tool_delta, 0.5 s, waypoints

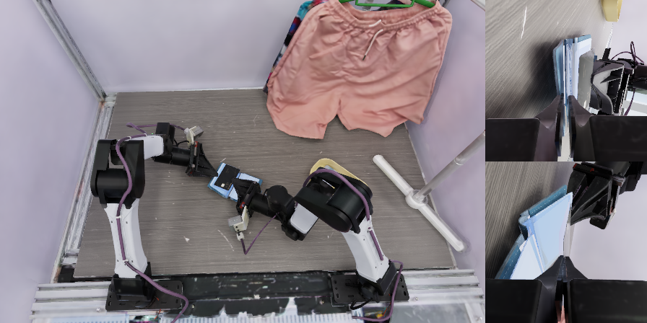R -38 856 410, -88 20 44, -16 -98 11, 1. L -106 867 452, 93 37 2, 37 -92 -13, 5. Camera 904, -1 87 49, 100 1 0

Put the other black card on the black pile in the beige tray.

R501500483498500498499 L500498499502500501495
